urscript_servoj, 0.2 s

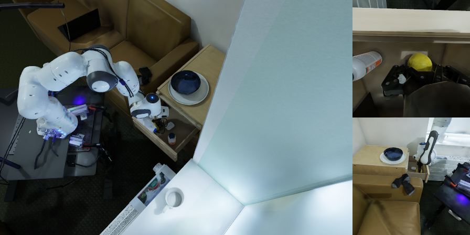R joints 10 60 -1 -116 -3 176 -34, 501 75 39, -1 -2 -100, -70 72 -1, 72. Camera 599 -587 1434, 2 46 -89, 100 -5 0
servoj([0.1671, 1.0386, -0.0229, -2.0283, -0.0539, 3.0658, -0.5872])
rq_move(36)

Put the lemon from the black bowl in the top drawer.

servoj([0.1508, 1.0345, -0.0030, -2.0419, -0.0630, 3.0831, -0.5935])
rq_move(1)
